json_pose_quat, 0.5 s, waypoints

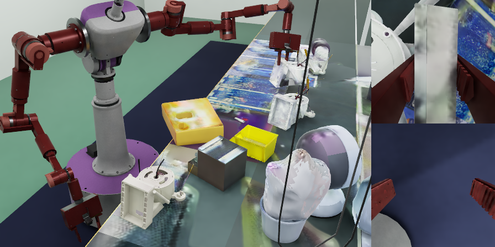R 442 -410 -381, 32 -1 -95, -1 -100 1, 92. L 570 767 156, 23 -33 -91, -51 -84 18, 33. Base. Camera 1585 -884 849, -64 59 -50, 68 73 0
{"right": {"position": [0.442, -0.410, -0.381], "rotation": [0.004, 0.987, -0.003, 0.163], "gripper": 0.092}, "left": {"position": [0.570, 0.767, 0.156], "rotation": [0.136, 0.946, -0.249, 0.156], "gripper": 0.033}, "base": [0.000, 0.000, 0.000]}

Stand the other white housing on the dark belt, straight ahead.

{"right": {"rotation": [0.004, 0.987, -0.003, 0.162]}, "left": {"position": [0.647, 0.764, 0.144], "rotation": [0.128, 0.957, -0.197, 0.168], "gripper": 0.000}, "base": [0.000, 0.000, -0.007]}
